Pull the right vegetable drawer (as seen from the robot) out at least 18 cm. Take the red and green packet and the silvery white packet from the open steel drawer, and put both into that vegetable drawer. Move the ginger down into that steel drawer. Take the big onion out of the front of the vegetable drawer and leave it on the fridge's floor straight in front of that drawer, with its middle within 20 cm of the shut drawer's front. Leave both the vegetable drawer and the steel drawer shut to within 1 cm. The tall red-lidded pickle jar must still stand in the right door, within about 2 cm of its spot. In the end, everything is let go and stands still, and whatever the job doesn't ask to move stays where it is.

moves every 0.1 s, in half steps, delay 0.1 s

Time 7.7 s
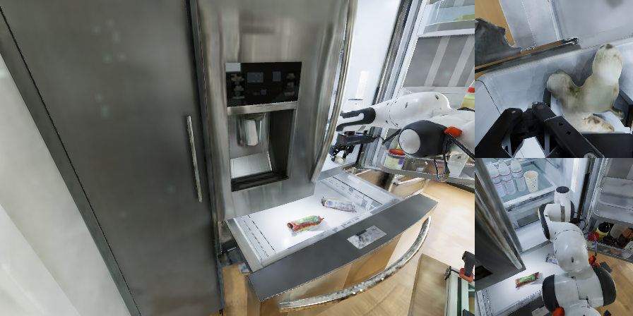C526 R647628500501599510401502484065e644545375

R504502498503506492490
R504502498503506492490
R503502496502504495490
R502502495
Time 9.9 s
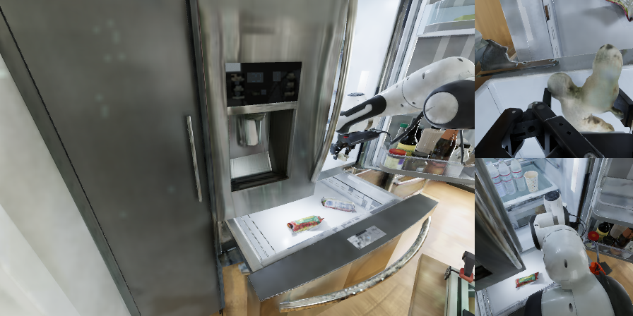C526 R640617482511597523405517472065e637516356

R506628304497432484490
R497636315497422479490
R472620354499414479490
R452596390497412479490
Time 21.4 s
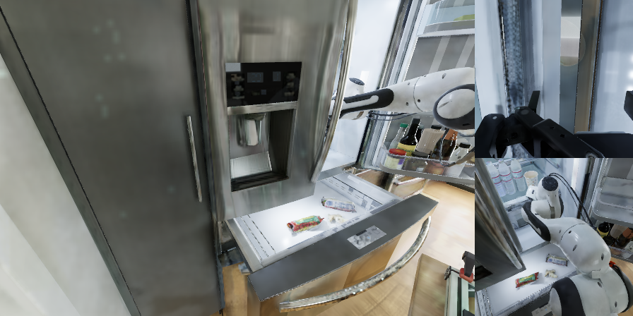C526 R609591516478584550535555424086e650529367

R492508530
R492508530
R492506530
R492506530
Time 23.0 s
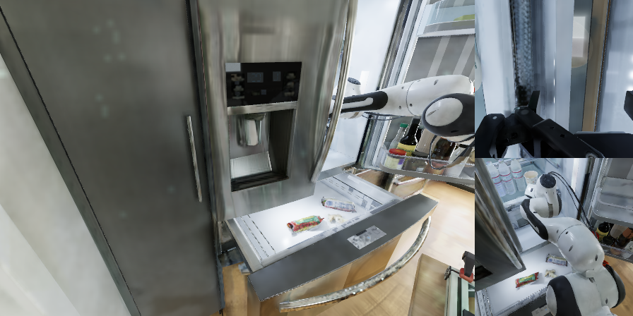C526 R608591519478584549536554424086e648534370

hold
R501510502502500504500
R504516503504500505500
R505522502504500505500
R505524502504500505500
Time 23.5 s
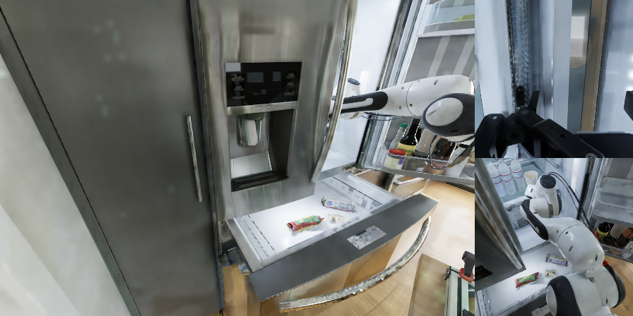C526 R608592519478584549536554423086e648534370

R504520500504500505500
R503520496
R505524493
R506528490
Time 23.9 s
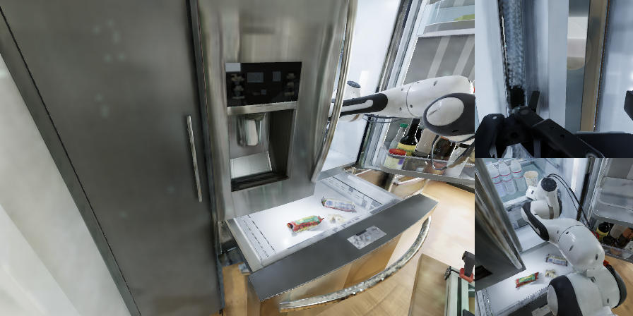C526 R608594519478583550535555424087e648534370

R507530488
R507528488
R507528488
R507528488
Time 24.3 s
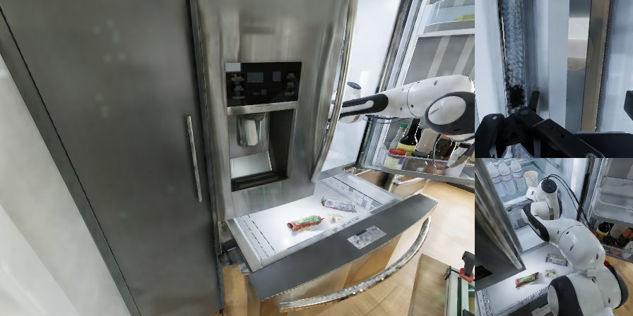C526 R608594519478583552535556425087e649533370

R506528490
R506528490
R506528490
R506528490
R506528490
R511532481
R515536471
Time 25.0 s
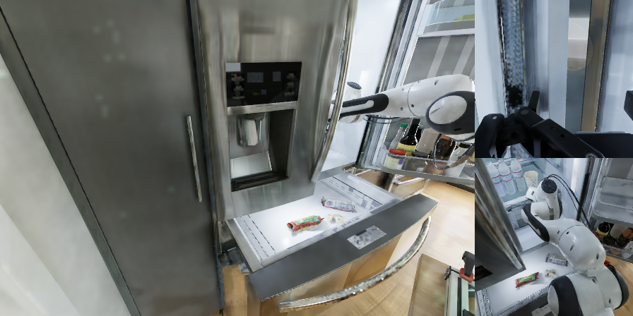C526 R608594519478583552535556425087e649533369

R520544459
R525550450
R530548437492500502500
R535546425489500501500
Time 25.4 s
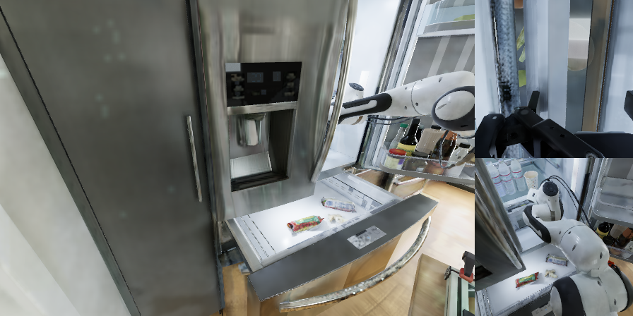C526 R609594517477581553535558426087e651529367

R544544408486500498500
R550542392483500497500
R560540371480500496500
R567538354478500495500
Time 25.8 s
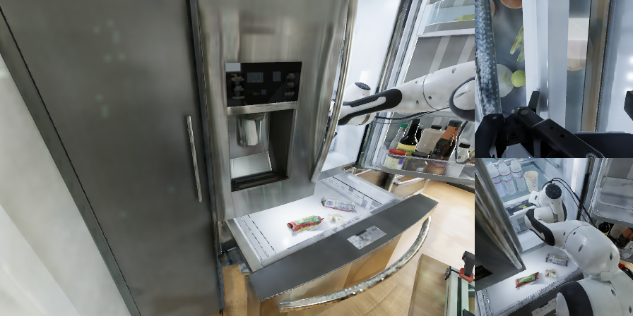C526 R614594506478584550535555424087e654520360

R577536341477498493500
R579534333478498491500
R581534328478498491500
R583532327478498491500
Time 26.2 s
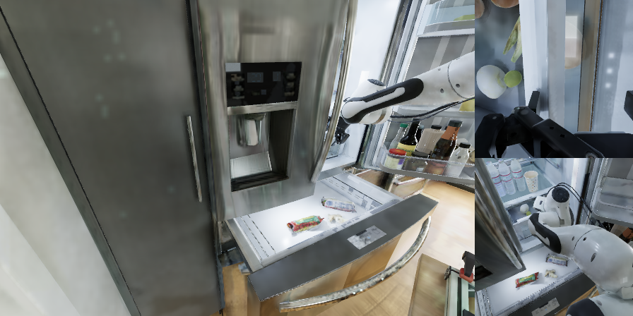C526 R621593491480587545535549421087e656509349

R579530333478498491500
R577530341478496491500
R568530361480496492500
R559528378481496493500
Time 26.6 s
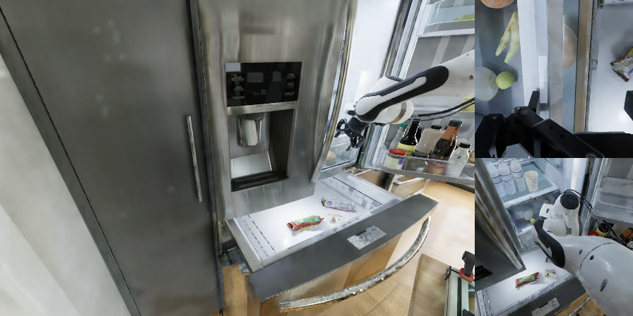C526 R630593472483591539537542417087e655499335

R548530401484496494500
R540530421487496495500
R529532444488496499500
R521532461491496500500
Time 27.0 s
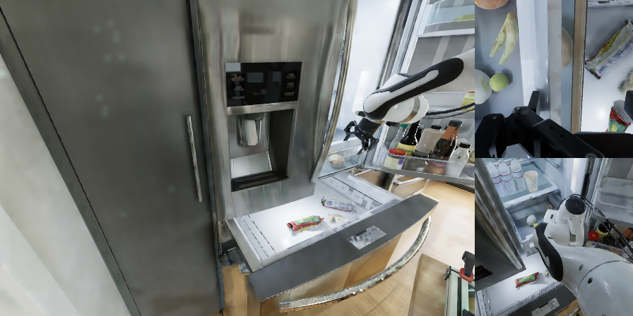C526 R635592461486593535537538415087e651495326

R520532464490496498500
R520532464490496498500
R520532464490496498500
R520532464490496498500
R520532464490496498500
R520532464490496498500
R520532464490496498500
R520532464490496498500
R520532464490496498500
R520532464490496498500
R520532464490496498500
R520532464490496498500
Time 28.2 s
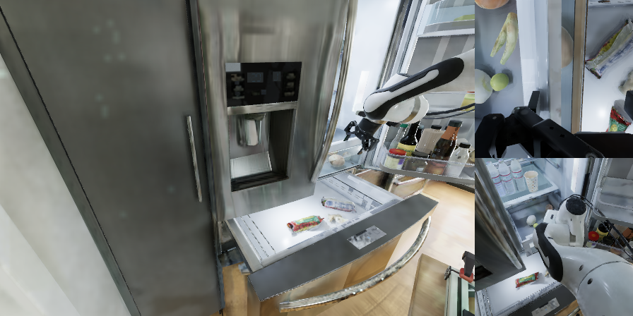C526 R635592461486592535537538415087e651495325

R520532464490496498500
R520532464490496498500
R520532464490496498500
R520532464490496498500
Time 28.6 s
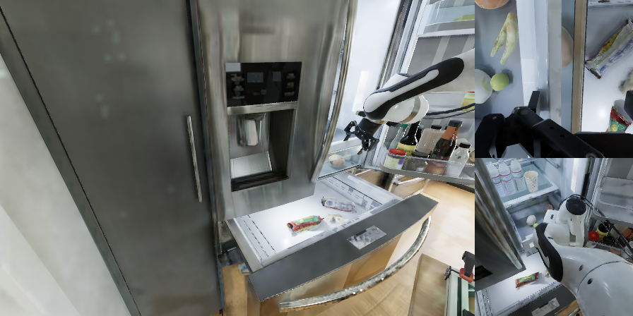C526 R635592461486592535537538415087e651495325

R520532464490496498500
R513498472496498500500
R505464482500502500500
R509458454502508499500
R514452427503514496500
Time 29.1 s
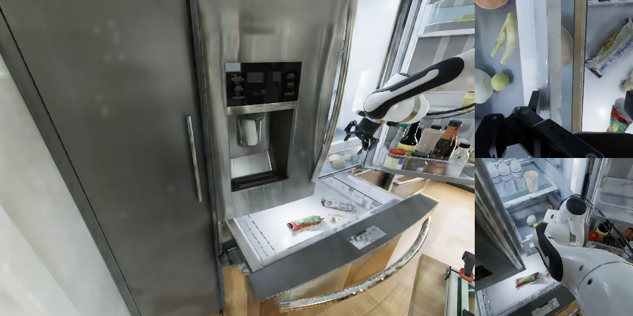C526 R635591460485592535536538415087e650495324

R514488413502520495500
R507524417504524494500
R499580434502530499500
R490618456502532504500
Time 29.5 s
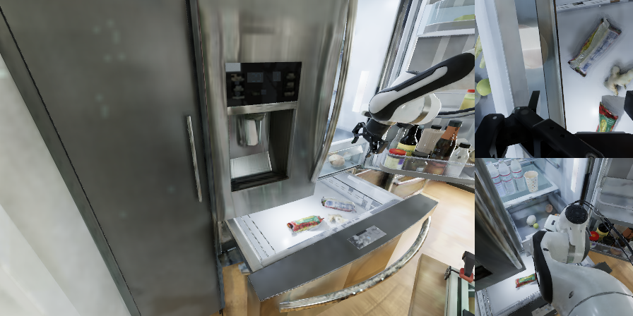C526 R638592448492593535527536411087e644492315

R482642477499532507500
R476652496497530508500
R469650515500528509500
R465648528501526511500
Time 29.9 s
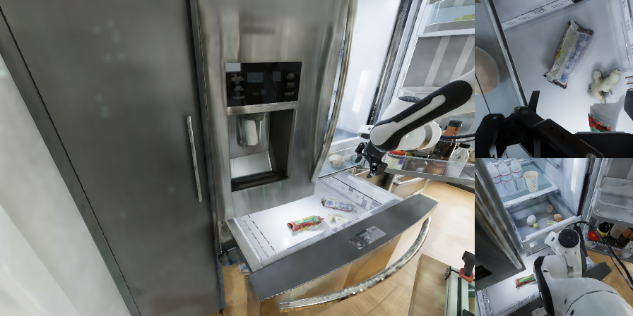C526 R640613438500595531511531406087e646493318

R465654539500528513500
R466662545501528515500
R470660561497528517500
R475658577496528520500
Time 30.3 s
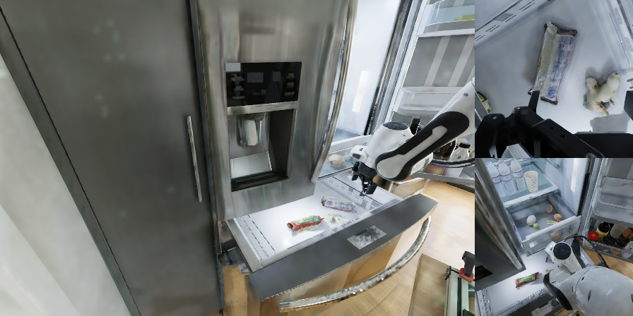C526 R639636437503596528494528404087e653499334

R483634593495526522500
R490614605497522521500
R494584603499518521500
R495564596500514518500
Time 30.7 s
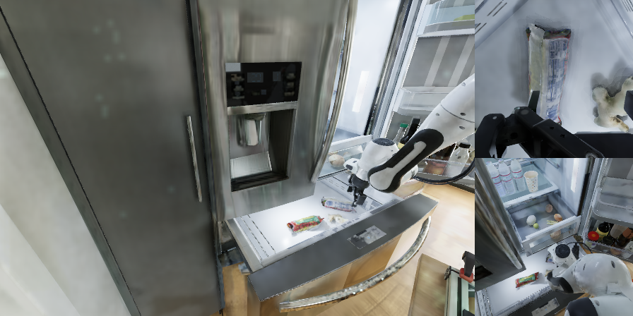C526 R639655443499597523478522405087e656510350

R492540575502508514500
R485522556503504510500
R480510541502500508500
R476504534502498508500
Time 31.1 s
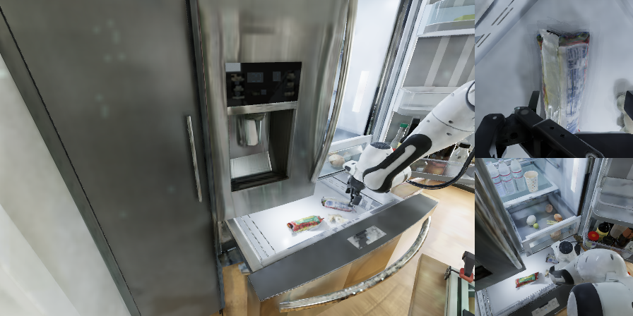C526 R641661449497597523472521406087e659517357

R476504529501498506500
R480504527501498506500
R484506523
R493508517
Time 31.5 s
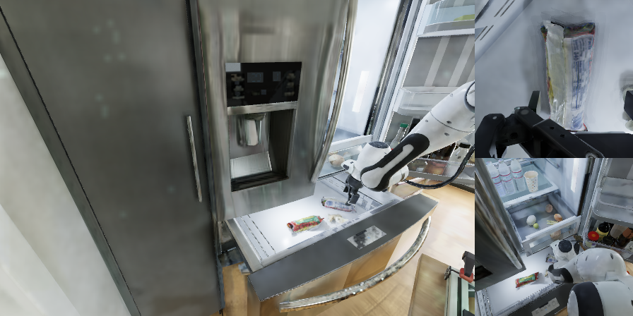C526 R639660452495597523471521407087e660518358

R498506510
R502504504
hold
R498496496
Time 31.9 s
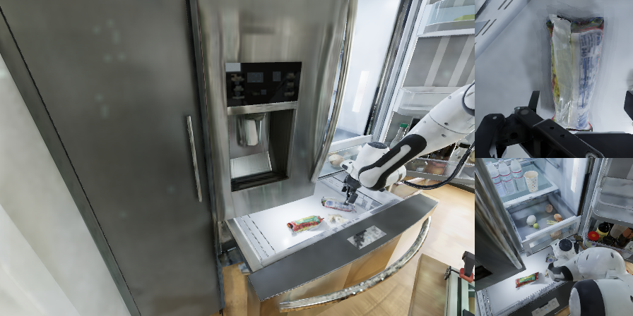C526 R638662454493597523472520406087e661520359

R498496496
R498496496
R500496496
R503496496
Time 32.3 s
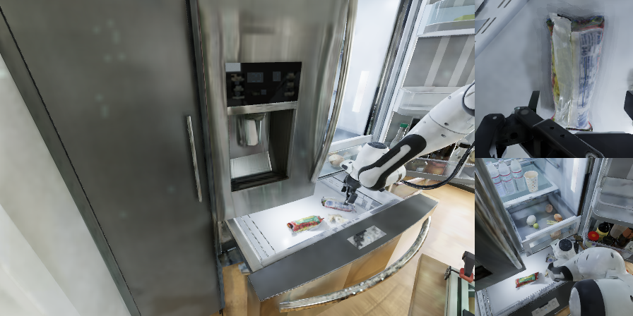C526 R638662454493597523472520406087e661520360

R502496495
R503496496
R503496496
R503496496
R503496496
R503496496
R500498496
R500498496
R500500496
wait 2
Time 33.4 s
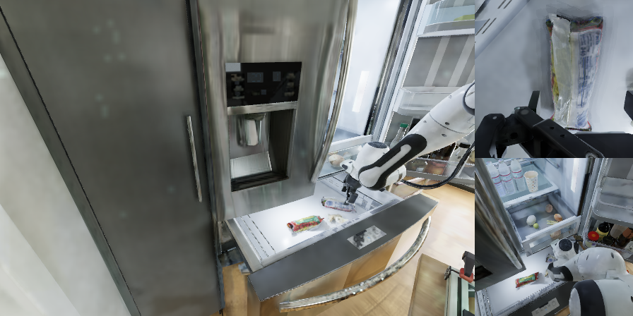C526 R638661453493597523472520406087e661520359

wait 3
R503516505
R507532510503502501500
R509550514
R505568520503502505500
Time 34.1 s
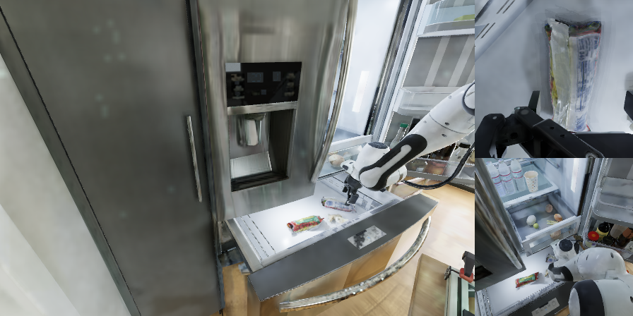C526 R640663452495597522472520406087e661520360

R501574526505502506500
R498576532506500508500
R497570535507500505500
R497562535507498505500
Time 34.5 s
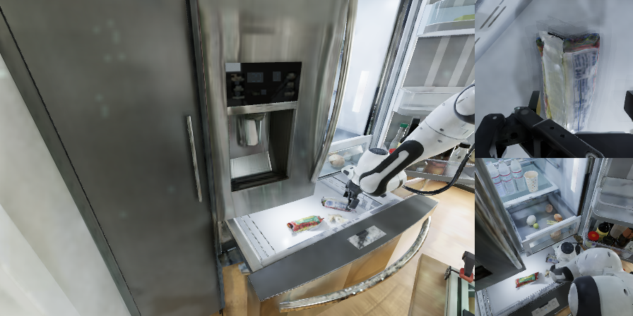C526 R641670452494597521470519406087e661524363

R496552533506498504500
R495544531508496503500
R494534529508496503500
R492526526508496503500
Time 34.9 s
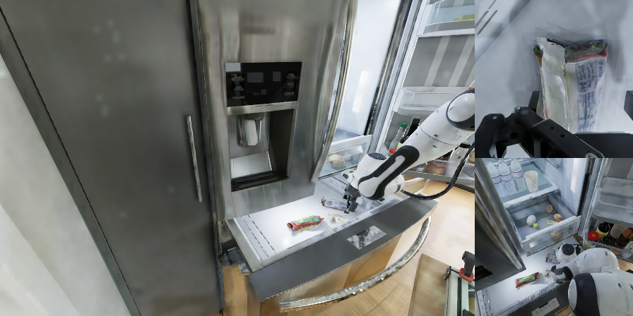C526 R642676453493597522469519407087e662529366

R492522524508496503460
R493520523507496501460
R494516520505496502460
R493516519505496502460
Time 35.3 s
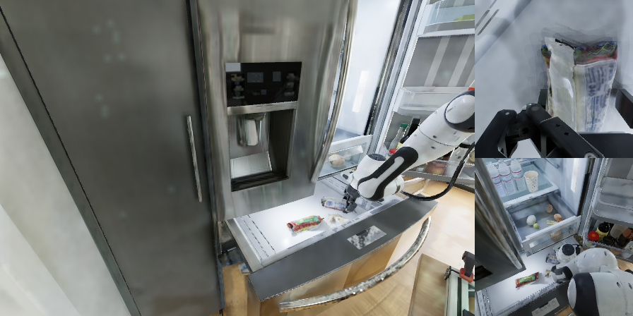C526 R642676454493597523469519407068e662530366

R492514515504496503460
R493512512504496503460
R493512512504496503460
R493512512504496503460
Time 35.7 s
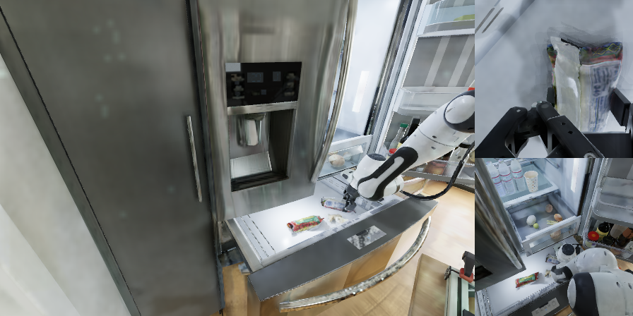C526 R642676455493597523470520407059e662530366

R493512512
R493512512
R492514511
R494514510
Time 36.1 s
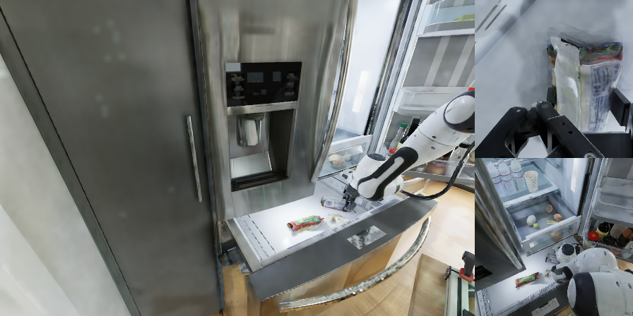C526 R642676456493597524471521407059e662530367

R495514507
R495514507
R494514505
R490492503
R486470498
R468436480505490496490
R458406463508482489490
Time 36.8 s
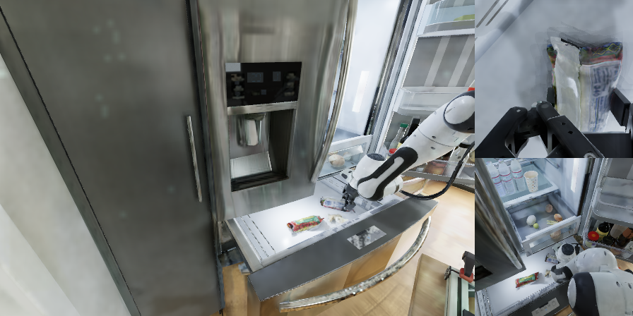C526 R641675456492597524472521406059e661529366

R460368435512478483490
R466340412515480480490
R491322398515490480490
R511312393516498483490
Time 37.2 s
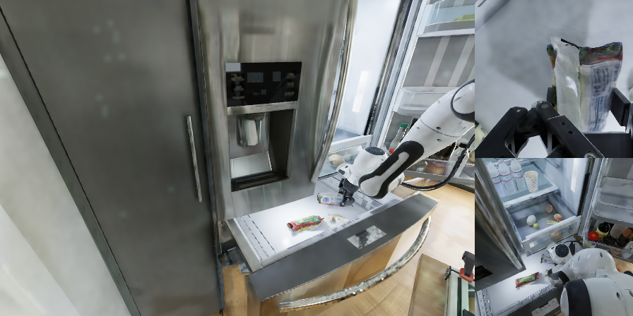C526 R633662452495596529486528405059e656519359

R526306397516508488490
R533306402517514490490
R532308414514520493490
R528310420511524495490
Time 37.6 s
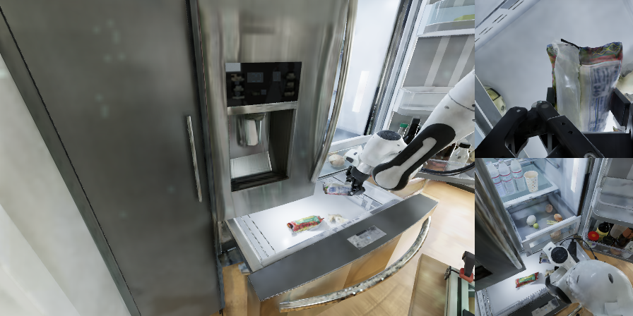C526 R634636443500593538487537408059e650501338

R525310432507522497490
R522312445505520496490
R523314460504516498490
R518316473503512501490
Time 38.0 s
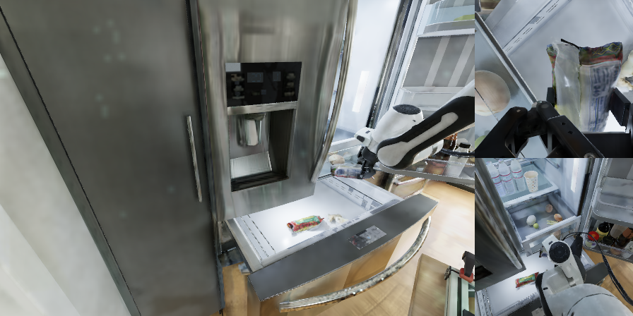C526 R637609438505591542478542412059e645492314

R512328503501508502490
R508340530498504505490
R495368573495502504490
R482392606491500504490
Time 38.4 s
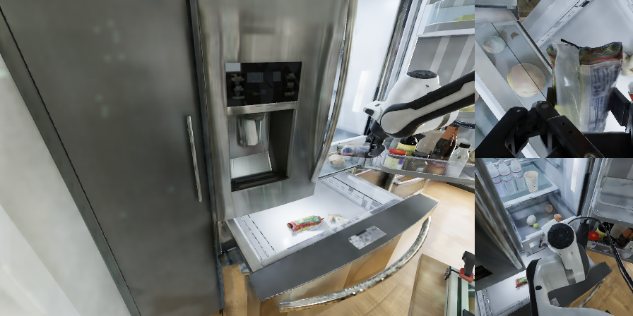C526 R639584440507589544475544414059e644490301

R474428639489500501490
R468460664488498499490
R467490680489500496490
R467508689490502494490
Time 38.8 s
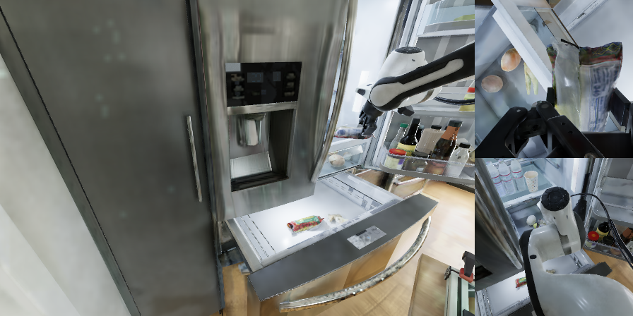C526 R636571457507590543477543413059e645492313

R466528687493506495490
R465540686496508495490
R470560677498510496490
R472576669501512497490
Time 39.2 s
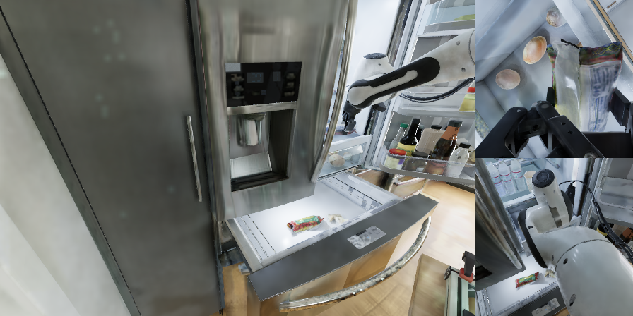C526 R631576482509591541479542412059e645501338

R476590658505516502490
R479598650507518505490
R476590640511528513490
R473580637516536519490
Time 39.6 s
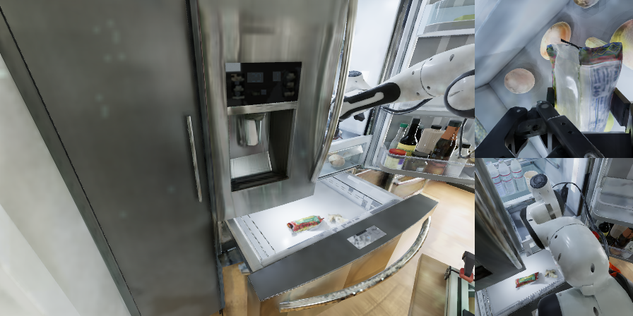C526 R628592503510591541474542413059e643518358

R467566625519550531490
R460558615520560541490
R454558580513566549490
R450560548505570553490
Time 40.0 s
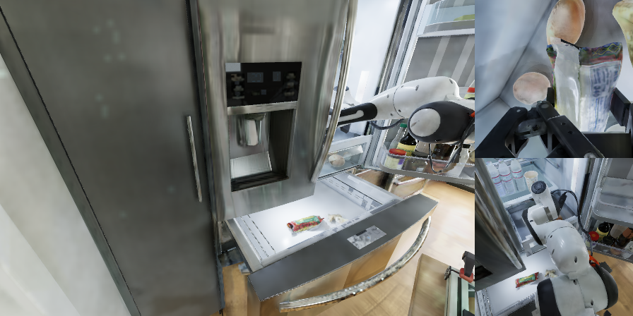C526 R624605517508589544449542425059e641536371

R460562513496558542490
R468560489489546532490
R479550479485532520490
R488542475486522511490
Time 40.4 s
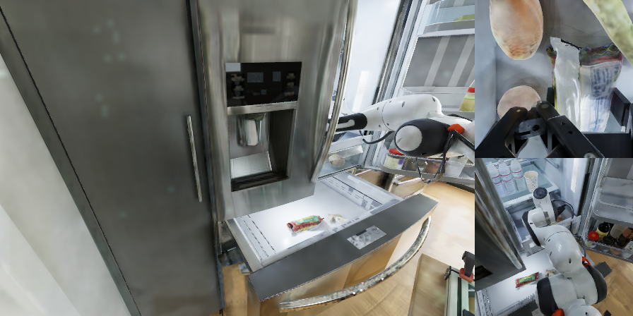C526 R619618520501591542424528441059e639547375

R494526478487514506490
R496518482490510503490
R497506488492508502490
R496496491495508503490
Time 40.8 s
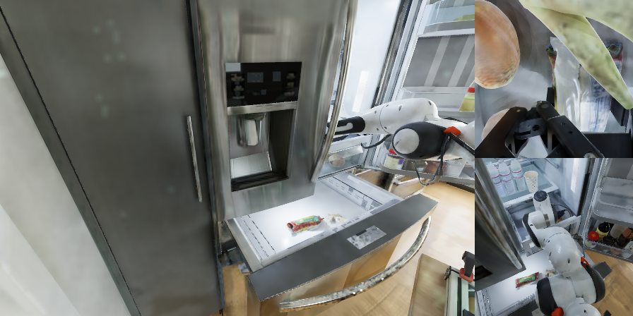C526 R619624517501593537420523444059e639549376

R496494491495508503490
R495494494496506502490
R495494494496506502490
R495494494496506502490
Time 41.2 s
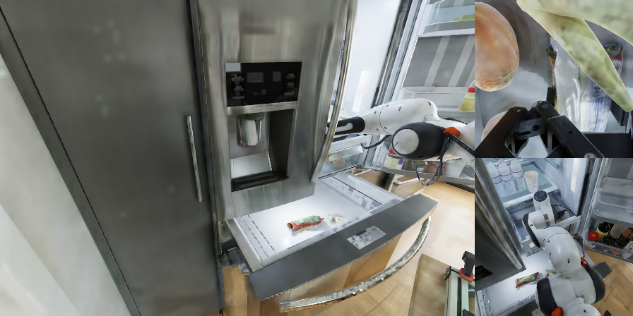C526 R619624517501593537420523445059e638550376

R495494494496506502490
R496494495
R499494498
R503496501
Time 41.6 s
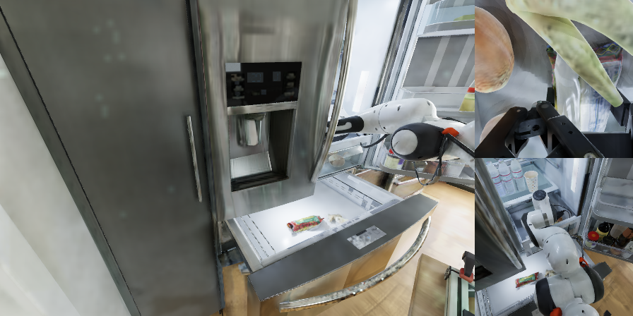C526 R618624516501594535418521446059e638550375

R503498501
hold
hold
hold
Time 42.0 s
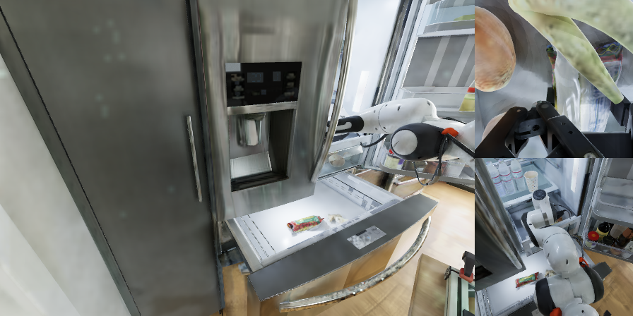C526 R618623516501594535418521447059e638550375

R500498500500498500522
R500496500500498500522
R500496500500498500522
R500498500500498500515
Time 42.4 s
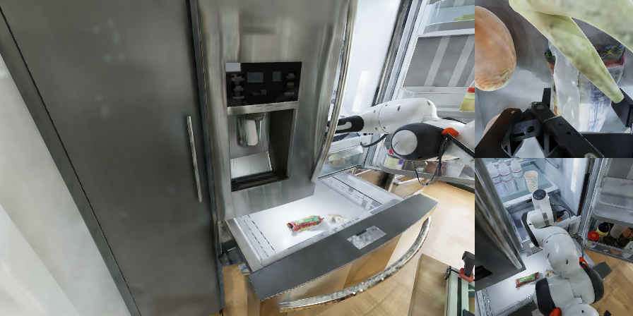C526 R618623516501593535418522447071e638550375

R497480495500498500505
R493462490
R493420481497496504500
R494386470495494507500
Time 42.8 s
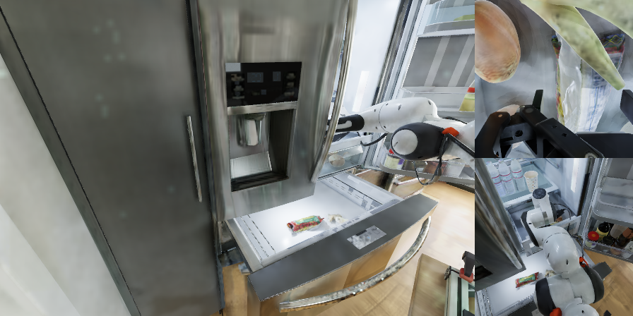C526 R618620517501593537418522447081e638548375

R500362440487484515500
R508354414482476522500
R517364383479466526500
R519376360478462528500
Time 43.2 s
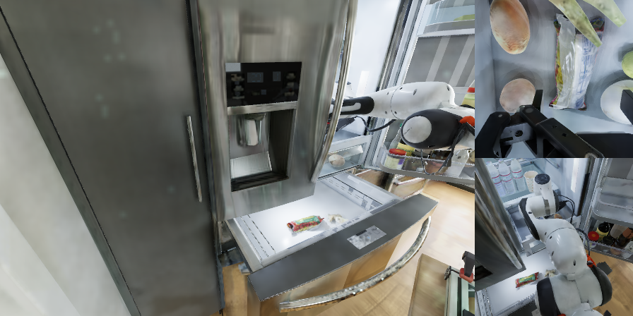C526 R618600513492594533419513442081e641538371

R515394337482458527500
R510408322484456523500
R508434305493456512500
R509454294500456504500
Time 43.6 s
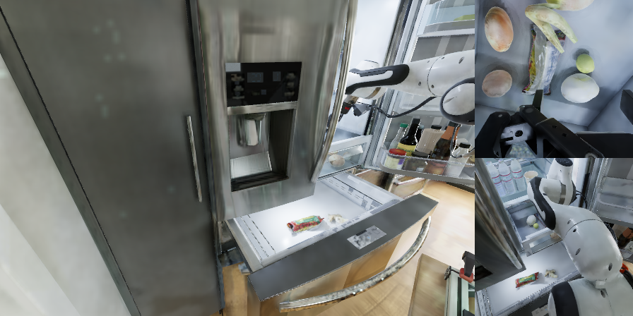C526 R621579494470593522433496426081e650518358

R511490284509458491506
R514518280518458482506
R514554280526460467506
R514592271529462455500
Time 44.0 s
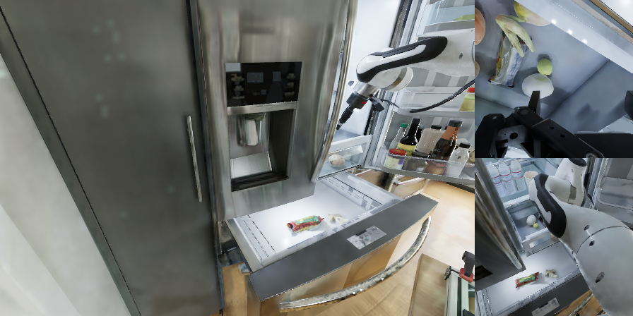C526 R621570475466591522448502414087e651502340

R504636278528464447500
R500672284523464442500
R493702315518462445500
R482692356519458451500
